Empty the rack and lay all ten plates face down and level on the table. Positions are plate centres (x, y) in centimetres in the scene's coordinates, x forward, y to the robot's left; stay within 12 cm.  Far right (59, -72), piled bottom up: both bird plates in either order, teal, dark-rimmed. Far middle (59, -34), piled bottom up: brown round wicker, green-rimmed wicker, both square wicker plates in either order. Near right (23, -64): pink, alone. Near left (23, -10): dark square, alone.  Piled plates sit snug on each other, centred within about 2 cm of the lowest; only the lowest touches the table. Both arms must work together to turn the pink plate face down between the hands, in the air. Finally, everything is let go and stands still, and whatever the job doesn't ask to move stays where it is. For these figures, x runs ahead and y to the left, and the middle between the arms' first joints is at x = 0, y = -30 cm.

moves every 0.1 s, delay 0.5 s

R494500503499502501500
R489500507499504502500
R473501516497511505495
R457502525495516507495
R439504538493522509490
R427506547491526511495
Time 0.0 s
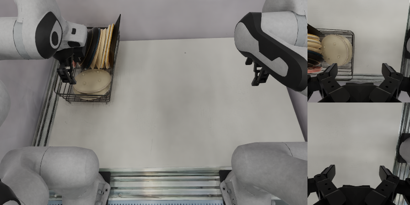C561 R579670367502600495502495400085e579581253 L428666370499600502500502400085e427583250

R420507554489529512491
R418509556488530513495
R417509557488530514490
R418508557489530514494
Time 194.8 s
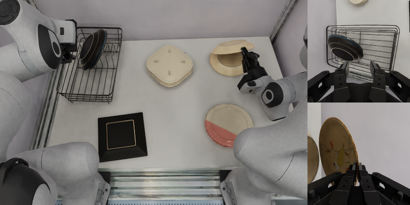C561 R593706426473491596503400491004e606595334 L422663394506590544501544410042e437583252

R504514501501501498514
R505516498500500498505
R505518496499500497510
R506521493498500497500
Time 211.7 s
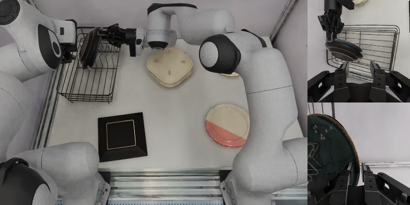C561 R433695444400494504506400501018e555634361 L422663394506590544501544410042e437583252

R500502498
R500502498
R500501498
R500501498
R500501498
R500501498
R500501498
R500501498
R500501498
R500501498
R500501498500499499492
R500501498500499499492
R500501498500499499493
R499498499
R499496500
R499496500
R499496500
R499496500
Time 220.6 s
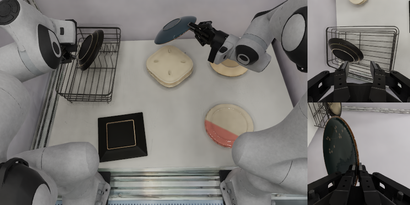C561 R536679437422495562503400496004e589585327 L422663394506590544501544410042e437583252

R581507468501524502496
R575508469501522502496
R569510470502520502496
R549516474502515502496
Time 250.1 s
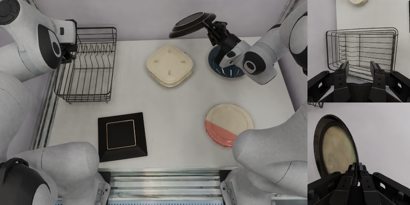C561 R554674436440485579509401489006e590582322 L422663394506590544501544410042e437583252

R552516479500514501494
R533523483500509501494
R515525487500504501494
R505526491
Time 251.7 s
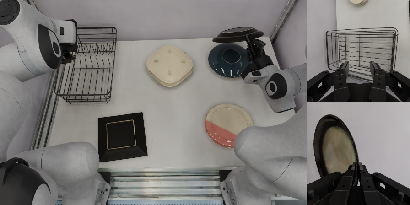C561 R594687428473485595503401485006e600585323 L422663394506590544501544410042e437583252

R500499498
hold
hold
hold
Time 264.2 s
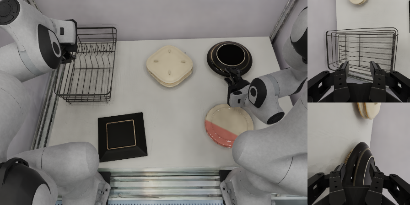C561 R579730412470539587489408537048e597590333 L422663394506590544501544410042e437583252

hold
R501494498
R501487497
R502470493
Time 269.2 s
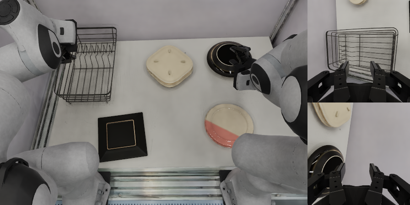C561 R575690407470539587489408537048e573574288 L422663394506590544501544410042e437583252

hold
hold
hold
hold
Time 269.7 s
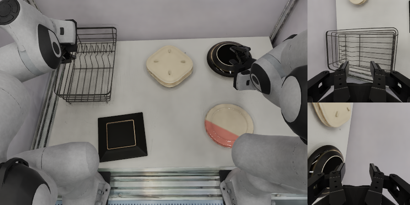C561 R575690407470539587489408537048e573574288 L422663394506590544501544410042e437583252

done
